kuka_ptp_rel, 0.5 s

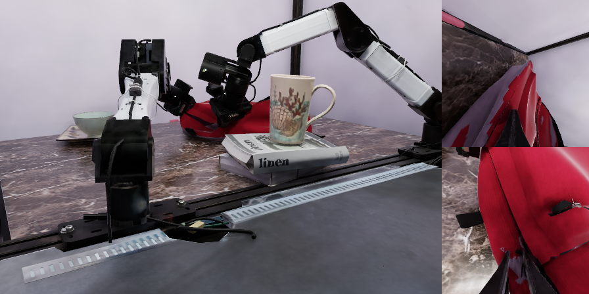R joints 59 142 122 -52 34 48, 385 -5 50, 60 -11 -79, -1 -99 13, 20. L joints -27 161 142 -8 39 -51, 581 -12 85, 33 -87 -35, -21 -43 88, 0. Camera -552 563 269, 83 -49 -25, -51 -86 -1

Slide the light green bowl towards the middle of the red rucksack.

R: PTP_REL {A1 0.10, A2 -0.67, A3 -1.07, A4 1.16, A5 0.42, A6 0.04}
R: GRIP(21.4)
L: PTP_REL {A1 0.00, A2 -0.03, A3 0.06, A4 -0.09, A5 0.00, A6 0.00}
